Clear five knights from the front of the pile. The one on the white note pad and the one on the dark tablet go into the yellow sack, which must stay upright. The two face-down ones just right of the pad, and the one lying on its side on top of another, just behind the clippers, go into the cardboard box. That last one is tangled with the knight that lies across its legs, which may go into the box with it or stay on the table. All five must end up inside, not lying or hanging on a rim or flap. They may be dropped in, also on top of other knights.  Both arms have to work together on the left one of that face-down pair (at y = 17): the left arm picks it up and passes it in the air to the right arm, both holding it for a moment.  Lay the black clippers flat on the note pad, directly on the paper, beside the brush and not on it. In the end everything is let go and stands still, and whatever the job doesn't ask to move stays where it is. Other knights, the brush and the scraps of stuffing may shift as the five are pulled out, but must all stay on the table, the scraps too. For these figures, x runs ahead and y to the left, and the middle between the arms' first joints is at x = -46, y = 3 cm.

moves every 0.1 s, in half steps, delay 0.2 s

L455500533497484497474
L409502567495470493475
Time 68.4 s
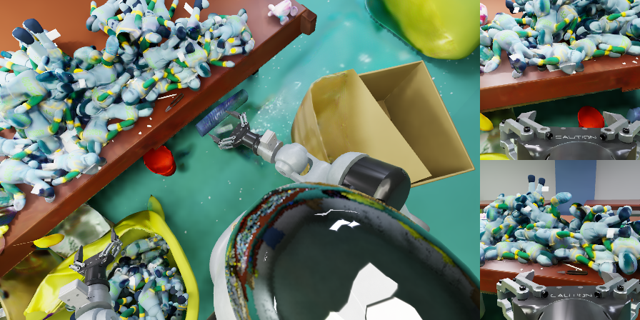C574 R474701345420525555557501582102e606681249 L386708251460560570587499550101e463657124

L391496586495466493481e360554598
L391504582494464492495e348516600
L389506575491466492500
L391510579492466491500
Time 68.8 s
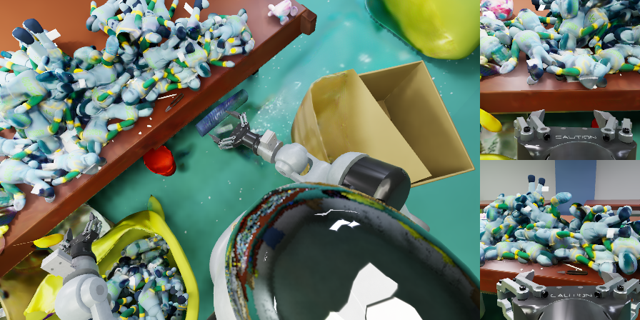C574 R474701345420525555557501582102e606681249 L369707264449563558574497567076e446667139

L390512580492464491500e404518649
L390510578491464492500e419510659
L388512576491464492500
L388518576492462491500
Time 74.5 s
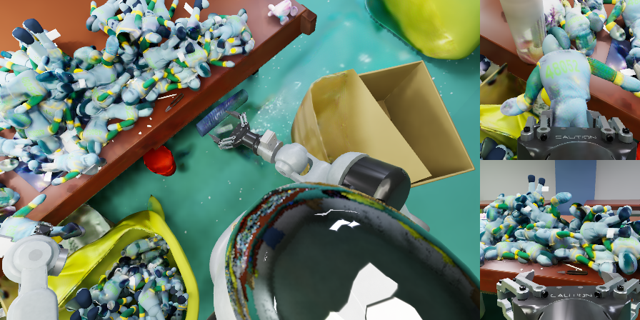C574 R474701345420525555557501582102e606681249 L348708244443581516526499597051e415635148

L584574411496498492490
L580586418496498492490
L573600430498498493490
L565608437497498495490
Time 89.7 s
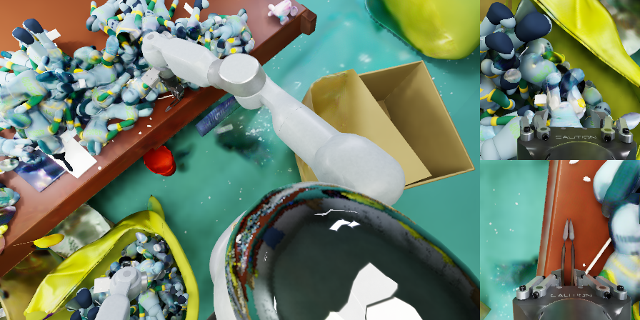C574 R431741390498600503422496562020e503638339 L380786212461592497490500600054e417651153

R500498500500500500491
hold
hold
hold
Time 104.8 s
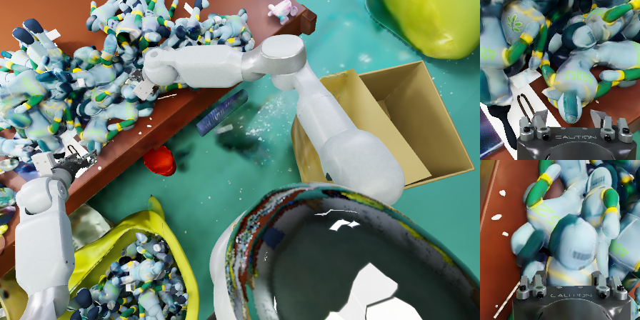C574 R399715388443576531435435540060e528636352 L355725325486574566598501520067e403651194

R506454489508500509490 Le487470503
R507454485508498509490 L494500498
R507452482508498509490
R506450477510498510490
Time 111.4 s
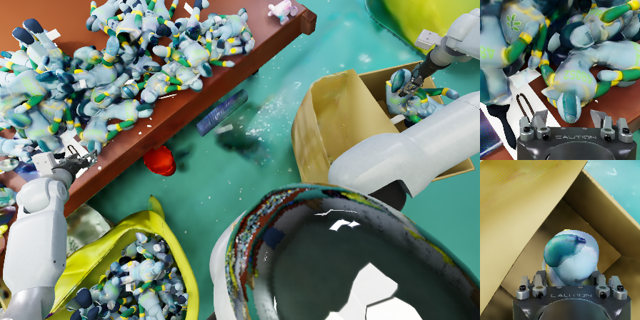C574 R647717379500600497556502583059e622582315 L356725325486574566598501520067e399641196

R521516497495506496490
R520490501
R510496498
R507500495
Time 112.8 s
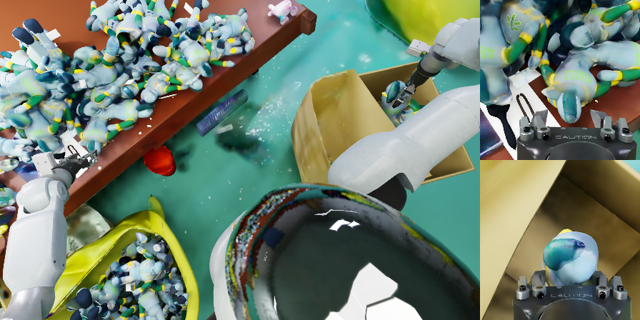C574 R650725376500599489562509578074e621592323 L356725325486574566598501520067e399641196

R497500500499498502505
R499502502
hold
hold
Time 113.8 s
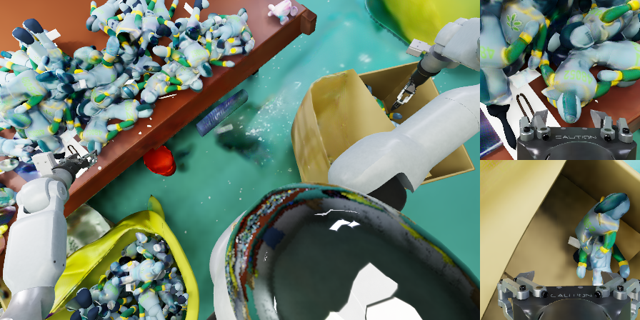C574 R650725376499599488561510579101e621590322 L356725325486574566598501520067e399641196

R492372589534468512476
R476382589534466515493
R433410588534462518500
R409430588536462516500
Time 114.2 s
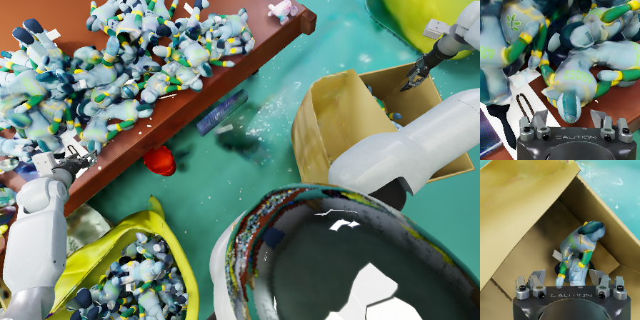C574 R648706389493600504544499590069e622584317 L356725325486574566598501520067e399641196

R377464577533464517500
R363488566531466515500e498494496
R355500557529466516500e497500503
R357504551527466514500
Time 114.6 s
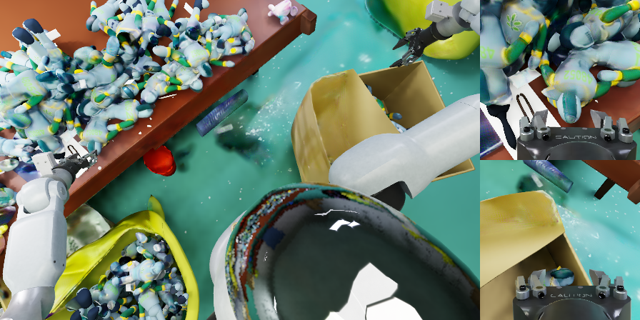C574 R625694408476593527518477596069e624582312 L356725325486574566598501520067e399641196

R355504547529466516500
R349504539530466517500
R348504525531466515500
R344504514529464516500
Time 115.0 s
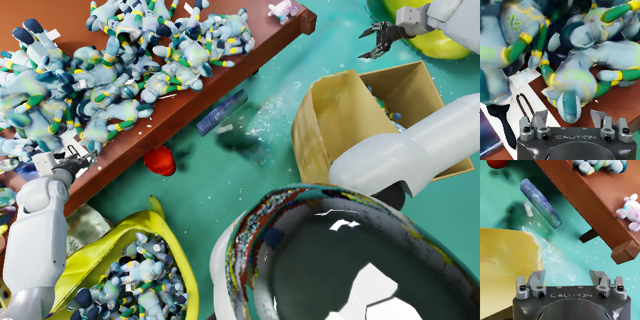C574 R598695418460583538498458591069e624584314 L356725325486574566598501520067e399641196

R342504497500484518500
R345506487475504521500
R347500475466508519500
R350504465465510518500
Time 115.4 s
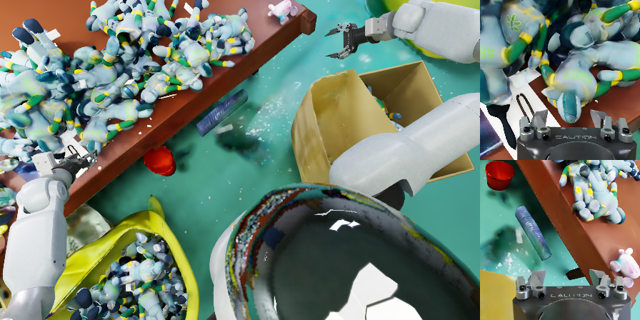C574 R567696419446577535494455589069e624591319 L356725325486574566598501520067e399641196

R352502453465510518500e485532534
R355504440464508519500e483532533
R363510434463510516500
R363510434463510516500
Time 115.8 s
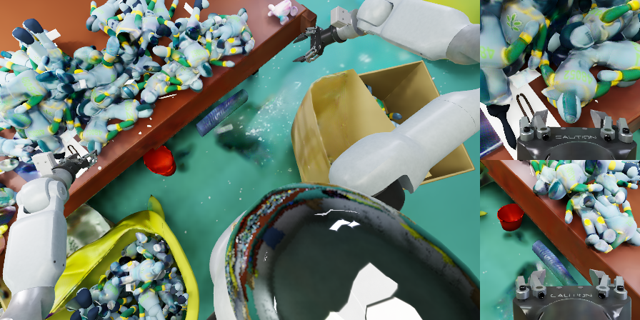C574 R542697412440577521504476597069e622598324 L356725325486574566598501520067e399641196

R360506434465508518500
R360504437465510518500
R361504440465510518500
R361502440465510518500
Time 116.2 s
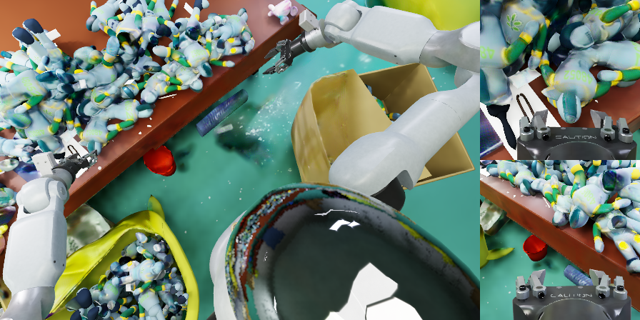C574 R514700399432573506514504599069e618608331 L356725325486574566598501520067e399641196

R360502444466510516500
R360502447467508515500
R358502453493496499500
R361504461520482482500
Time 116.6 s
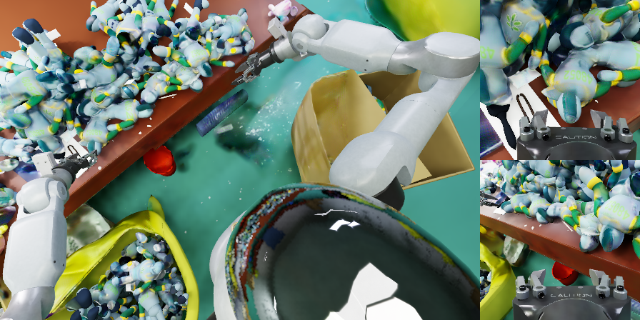C574 R482702385423564492519534592069e607625340 L356725325486574566598501520067e399641196

R349488457531474479500
R350490459531476479500
R351494463529476477500
R358498474533476473500e319380566
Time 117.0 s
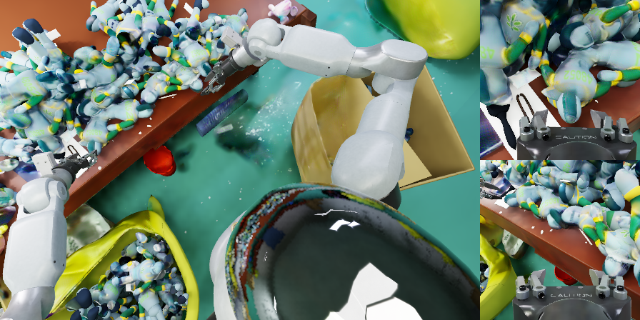C574 R454704376435575494510517598069e585632350 L356725325486574566598501520067e399641196

R355500482537474471500e294374543
R359502485536474472500
R383528497529482477500
R402546502522488482500e344476470
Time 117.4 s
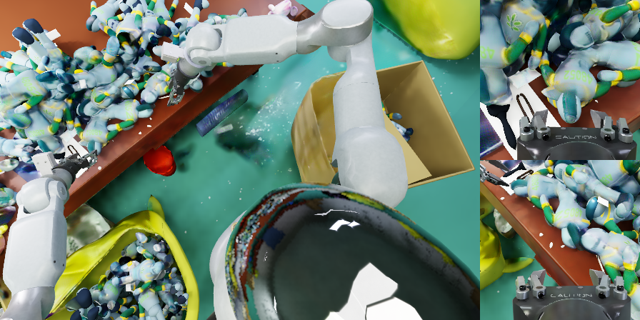C574 R428705369449586499495497600069e554617358 L356725325486574566598501520067e399641196

R433564509512496489500e386500469
R443560513
R461570519
R466578513
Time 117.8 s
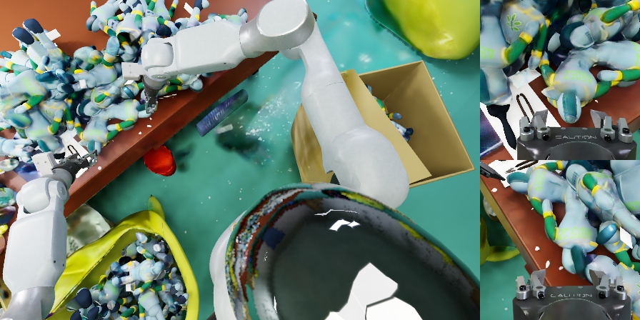C574 R407716368457590507486486598069e523613353 L356725325486574566598501520067e399641196

R484548510e464520484
R498518509e487498494
R501496511
R499494504
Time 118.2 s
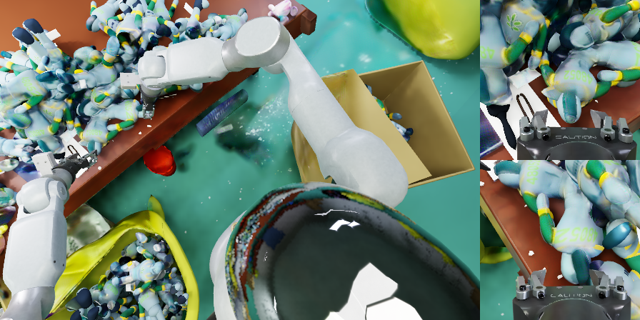C574 R403726369458590507486486598069e515618350 L356725325486574566598501520067e399641196

hold
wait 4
R489518514500494500500 L500520516
R474534528500490500500 L502542533
R474548528 L504554537
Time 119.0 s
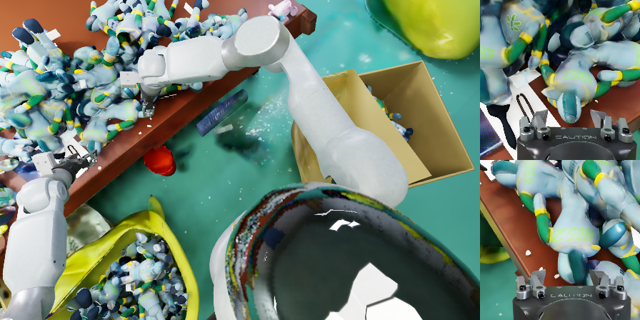C574 R402726370457590506484486598069e513619348 L355725326485573567598501520067e399642198

R478550521 L497550532
R484544510 L490536525
R491540508 L492532522
R502530507 L495520509
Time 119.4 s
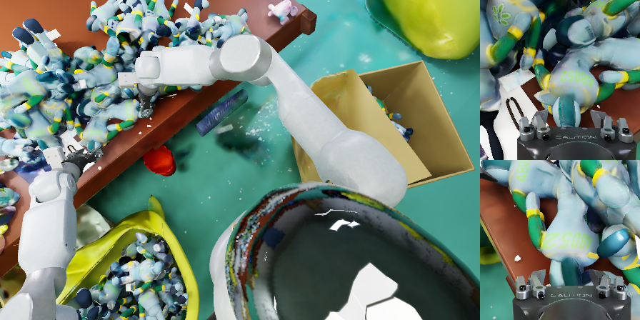C574 R395734373456590505482486597069e506625344 L356734334486573567598501520067e401646206

R509520505 L497510500
R512514502 L498504496
R510512500
R509510502
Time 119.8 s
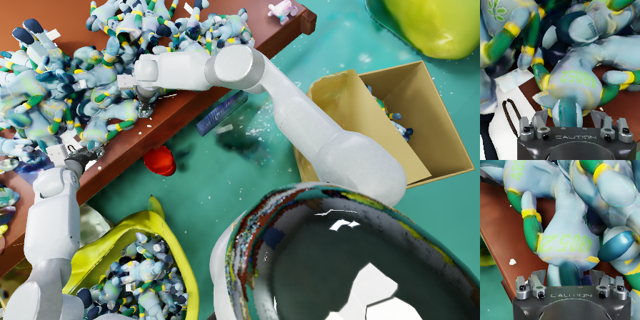C574 R394736374456590505482486597069e503628342 L355736335486573566598501520067e402647209

R509510502
R507508501
R507508501
R507508501500500500460 L500500500500500500460
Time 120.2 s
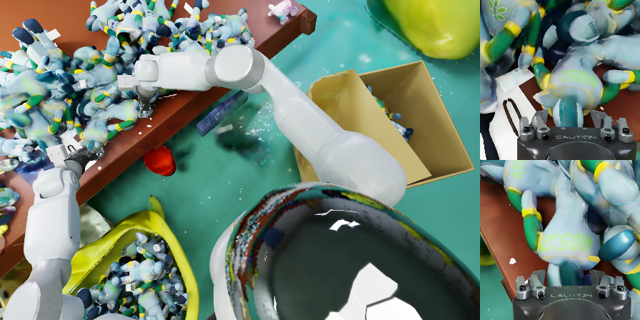C574 R395736374456590505482486597069e503628342 L355736335486574566598501520067e402647209

R507508501500500500460 L500500500500500500460
R508508496498500499464 L500500500500500500462
R509508502500500497472 L503500503500500500477
R506506508501500498479 L503500503500500500477
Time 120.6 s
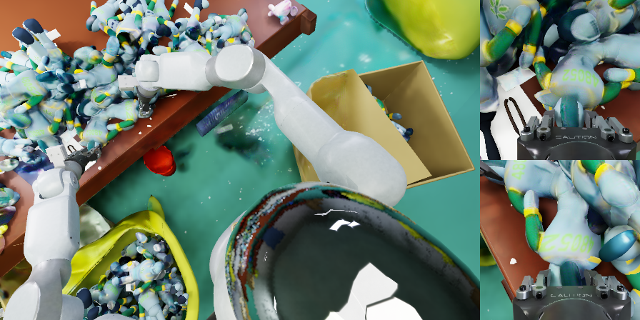C574 R395736373456590504481486597045e503628342 L355737335486574566598501520043e402647209

R506506508501502498479 L503500503500500500477
R506506508501502498479
R509498505499502494490 L504490498497500497490
R511488499496502492490 L505480497494500495490
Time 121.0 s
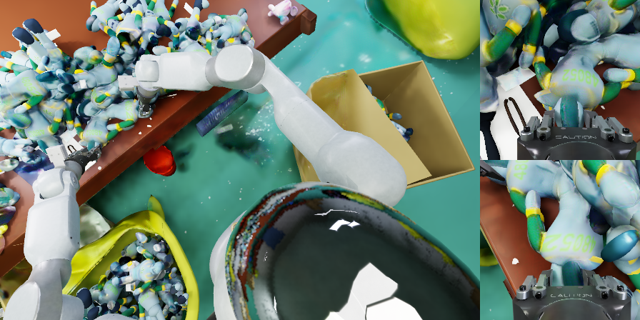C574 R395736373456590504481487597045e503628342 L355737335485574566598501520043e402647209

R516480490495502493490 L510474488495500493490
R514472483498504496490 L512470482497500495490
R516470474 L517470473
R517466467 L519466467
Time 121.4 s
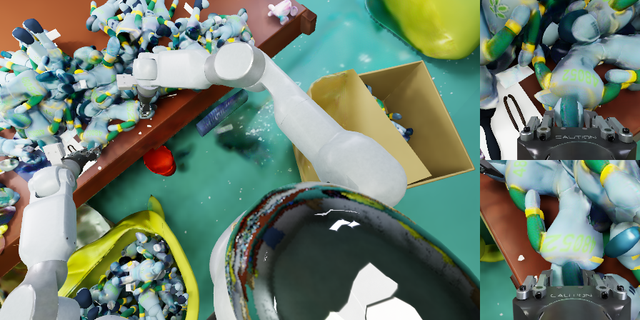C574 R398735370461592502482491598045e505625343 L357734332488577563598498521043e400644206

R521464458500502503490 L526466459503502503490e488468439
R525462453502502504490 L530466454e491466433
R532460446506502508490e551448529 L538468448506500505490
R537460442511500512490e554444526 L544470443511500509490
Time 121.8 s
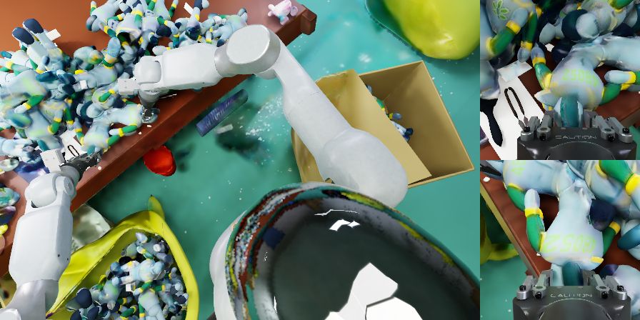C574 R403729362460592503484490598045e513618349 L361728324488576564598499520043e399641194

R548458438511498512490 L554470438511500509490
R554456438508500512490 L558466439512502507490
R544438446509500515490 L549446447515502507490
R532422451510498519490e555444512 L538432451515500510490
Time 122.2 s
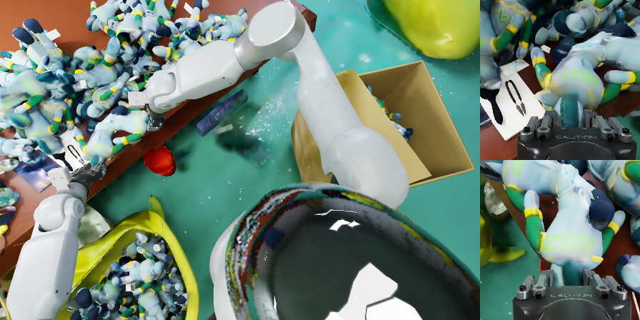C574 R413723351454588510487482598044e524610354 L371721313484570570598503520043e401637177

R516412464501500511490e533428501 L525428463515498510490
R514416470491502498490 L520438470515496507490
R501428486487504494490 L511452483516494508490
R498440493485506493490 L506466492518494510490
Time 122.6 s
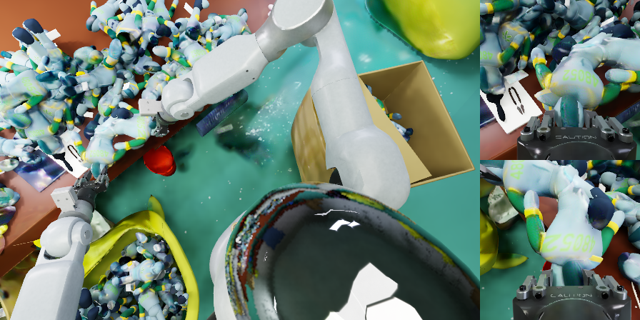C574 R419709342450586510489482598044e533601355 L378709305479561577597506522043e404633164

R494458501485506493490e487446484 L504484495517494511490
R490464502484504494490e480442481 L498492496517496511490
R494478508482500493490 L498502496519498508490
R496488507479500493490 L491506495521500509490
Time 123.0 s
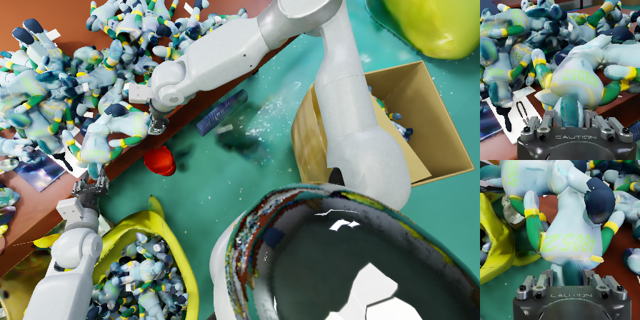C574 R420702340456590501491495599044e533594354 L379704304472549583596510526043e407633159

R496498507479500493490 L487510494521500509490
R496504507479500493490e473478486 L484510494521500509490
R500504510480500496490e468474482 L485510493519500508490
R501500514483500496490 L484508492519500508490
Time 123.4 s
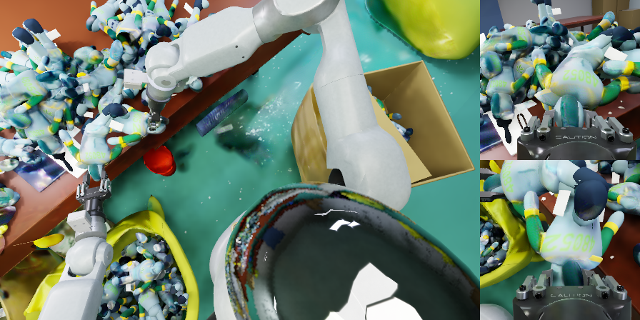C574 R421702340461591485491512599044e530591352 L378705304471533590596512527043e408636158

R497498513491500498490 L487504494511500506490
R492496506 L491508495
R493494496 L494496501e504508495
R494494495 L494496501e504508495
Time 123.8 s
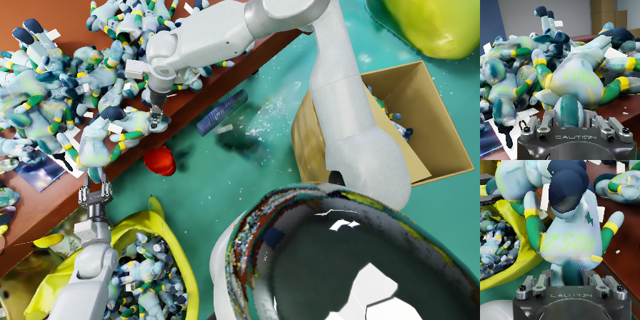C574 R422703342463591479491519598044e527589351 L377707303470525592595512528043e408638158

R494494495 L496496499
R494494495 L496496499
R494494498 L496496499
R496496499 L497498500
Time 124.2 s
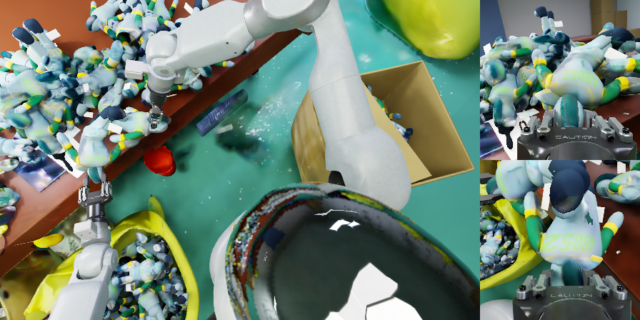C574 R421703342463591479491519598044e527589351 L377706303470525592595513528043e409639158

R497496500
hold
hold
hold
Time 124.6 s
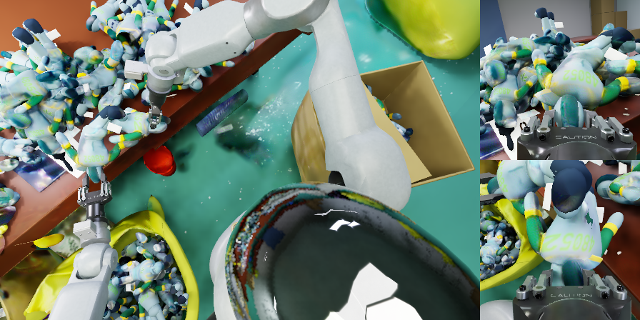C574 R421702342463590479490519598044e527589351 L376706303470524592595513528043e409639158

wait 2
R508498512 L501496496
R518494522497500500490 L502494494503502500490
R532490539 L509488492
R539488547497502500490e516468493 L512486492503502500490
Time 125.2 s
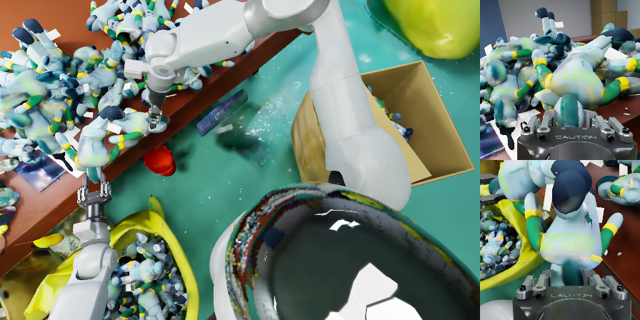C574 R422701343463590477490520597044e528588351 L376705302470524592595513528043e409639157

R546490554e515462491 L513482490
R552494566 L513480490
R564494573 L515480491
R571494577 L515482491
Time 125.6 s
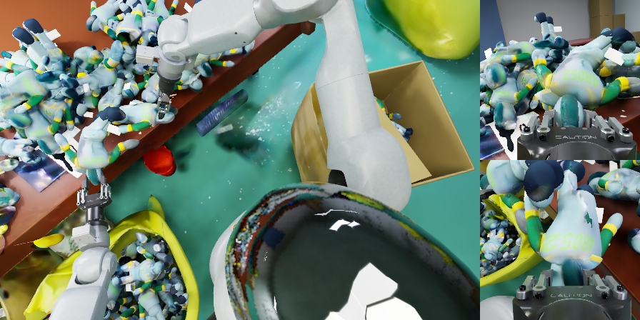C574 R431699353463590476490522597044e534584351 L378703300471523593595512527043e410637155

R575504554489508522490 L540486515496510502490
R575516528480512543490e639544529 L562490535491522505490
R594532512472514547490e652568523 L576488549492528506490
R590532501472514547490 L573490550492526506490
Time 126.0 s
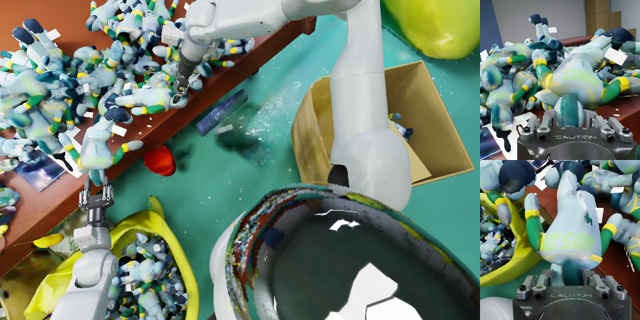C574 R444698365447580473490526596044e551588354 L385701302477526594597515519043e410635154

R585526510473516548490 L574494548489526507490
R585524510473514548490 L574490548489528507490e492518522
R599524522480520538490 L574490548491528505490e491522526
R615526533486528527490 L572490548491526505490
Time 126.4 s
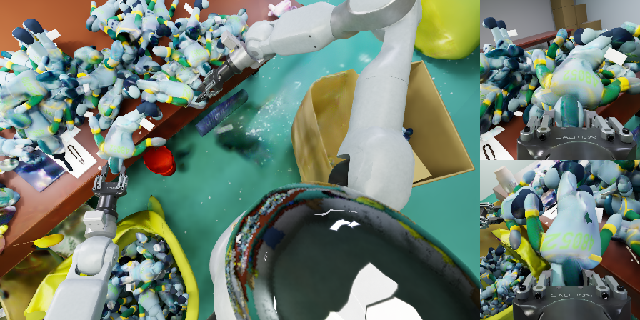C574 R460701366420549466485539591044e577602354 L400700311494533594598521499043e407637159

R629518536492534516490e628542448 L572490548489526507490
R641518536495538506490e642532428 L573488550491528508490
R641504543495540506490 L576490547489528507490
R638498541496538507490 L571494546489526507490
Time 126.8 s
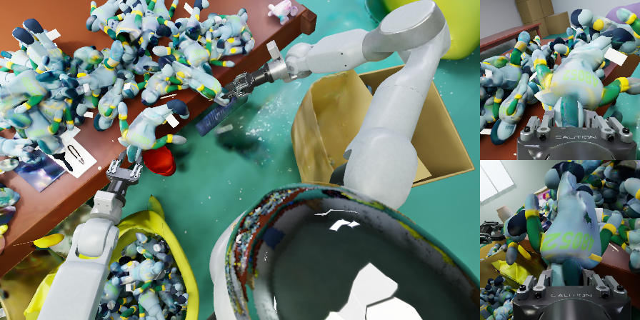C574 R482704373409536481498543590044e596611348 L413699320508540592595524481043e405640166

R638496543498540506490 L570492547489526507490e487520560
R641498546497540503490 L570496544489526507490e489520564
R639496542498540506490 L567490547491526505490
R639496542499540507490e552488427 L567492547489526507490
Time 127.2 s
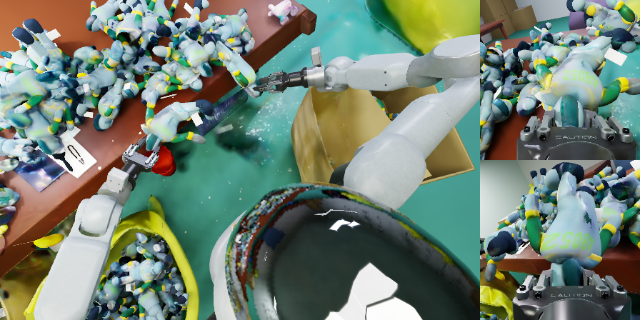C574 R514704384406532510524545586044e621615328 L430699330525549584587526459043e402642179

R644498530498540506490e542476431 L567494547489526507490
R650504519496540502490 L570496544489526507490
R654502510496542505490 L537498528493516505490
R648500503498542506490 L510498510e503506515
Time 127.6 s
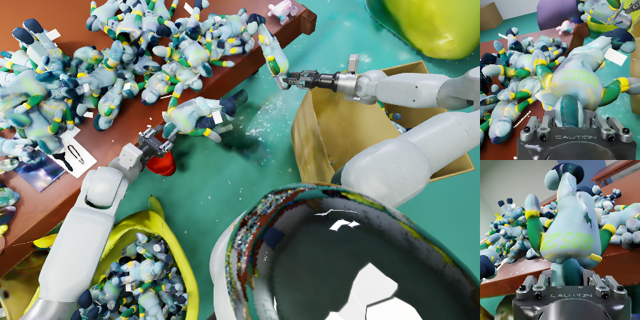C574 R543703392411528536546547575044e632614311 L444697339537557574577526441043e400643193

R649502488493534496490 L496504499e503510497
R649502480489528488490e519452430
R647496476489524485490e512444438
R646500464486522486490
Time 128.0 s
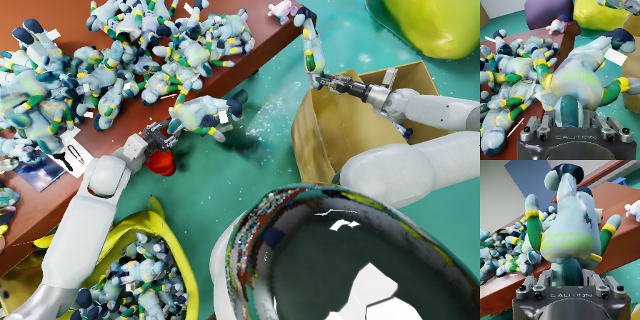C574 R574702392423530557564549559044e638609294 L445697340538558572575526439043e400643197

R646498454487522487490
R646498449489522485490
R642498441489522485490
R640496437489522485490
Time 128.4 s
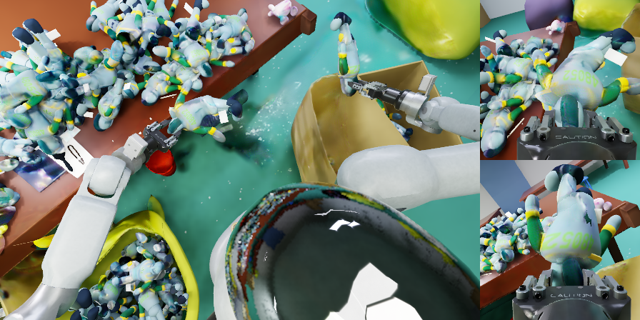C574 R602701383436542564576547545044e639599281 L445697340538558572575526439043e400643197

R640498434487522487490
R641498432487522487490
R641502432486522486490
R642504431487524484490
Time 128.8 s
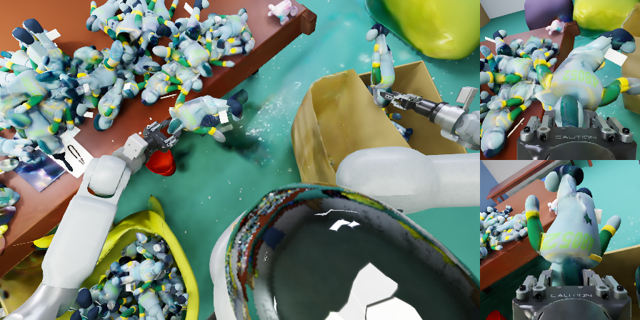C574 R630700371450552569586543529044e638592271 L445697340538558572575526439043e400643198

R635524433487524484490
R631544432486526486490
R609566442487524487490
R592578448487522487490
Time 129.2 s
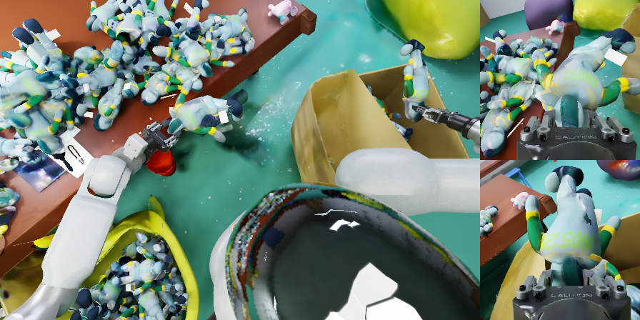C574 R656705358468563571593535511044e638590266 L445697340538558572575526439043e400643198

R568590458489518488490
R556600463490518490490
R529564477495510493490
R508522491
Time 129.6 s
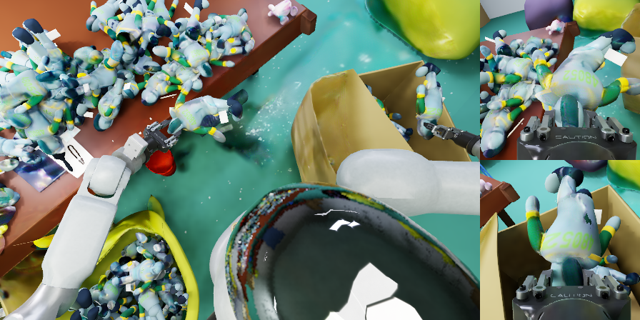C574 R672722349484570569596527495044e639596265 L445697340538558572575526439043e400643198

hold
hold
hold
R501500498500500500540
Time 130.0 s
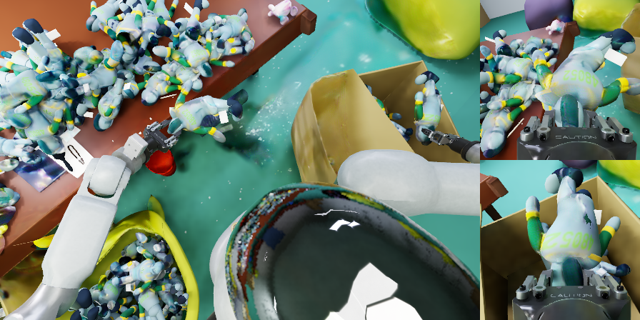C574 R673725349485571569596526494044e640600265 L445697340538558572575526439043e400643198

R501500498500500500540
R501500498500500500538
R498500499499500502519
R498500499499500502507
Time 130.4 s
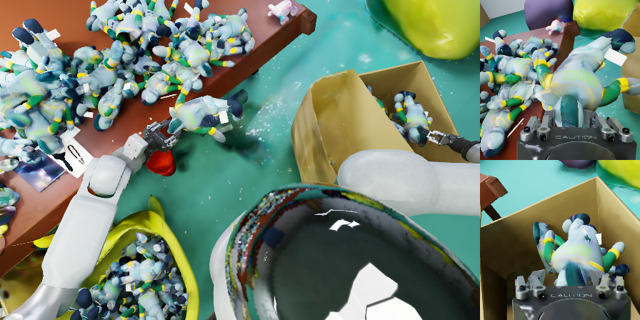C574 R673725348486571569596526494076e640600265 L445697340538558572575526439042e400643198

hold
hold
hold
hold
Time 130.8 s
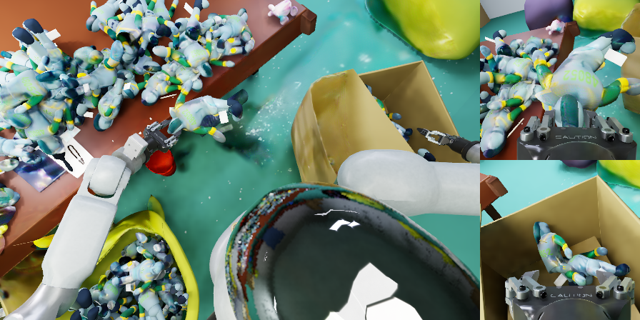C574 R673725348485571569596526494088e640600265 L445697340538558572575526439042e400643198

R474446512504488501500
R448394525510476503500
R421384539513470506500
R402402544513468506500
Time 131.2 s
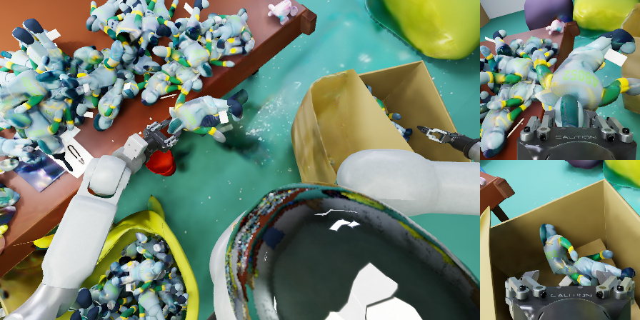C574 R669718350480569570596528500088e639596265 L445697340538558572575526439042e400643198

R376436551513468506500
R366464553513470506500
R355488554512470507500e503504515
R352498557512470507500e507516524
